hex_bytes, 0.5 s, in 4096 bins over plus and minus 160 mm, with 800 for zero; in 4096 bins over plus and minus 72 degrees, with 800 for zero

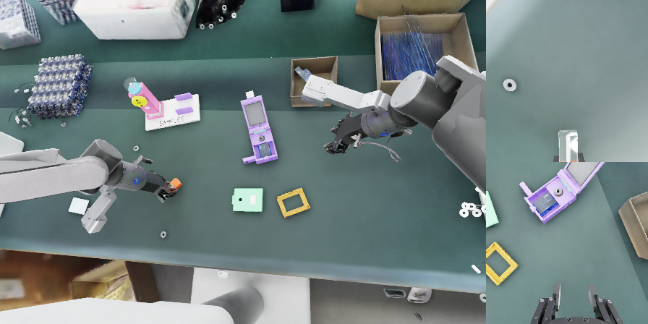R 93 625 273, -37 91 20, 48 0 88, 37. L -333 701 197, 13 99 11, -68 1 73, 24. Camera 737, -17 92 34, 98 18 0

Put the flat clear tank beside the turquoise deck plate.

80080080080080080078E6C95D283E8637F7A3ED88
